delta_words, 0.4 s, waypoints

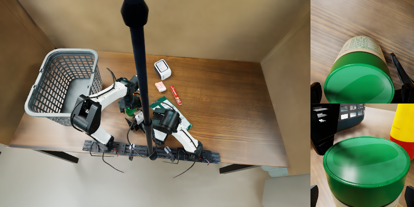R -128 944 417, -67 17 72, 73 0 68, 93. L -133 897 431, 0 100 -2, 95 1 30, 78. Camera 988, 1 88 47, 100 -2 0

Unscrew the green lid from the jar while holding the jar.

R right 2 down 4 away 2 tipnear 1 ccw 1 tipright 1 close 1 L left 1 down 3 near 1 tipaway 0 open 1
